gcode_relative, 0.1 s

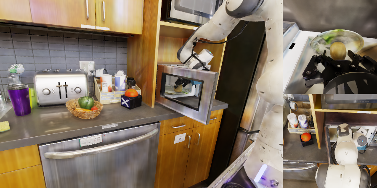R 635 -293 99, 61 -7 -79, 9 100 -2, 87. Camera -33 616 349, 75 -60 -28, -61 -79 5

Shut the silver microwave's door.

G91 G1 X-6.0 Y2.3 Z8.6 A0.0 B0.1 C0.2 S86.3
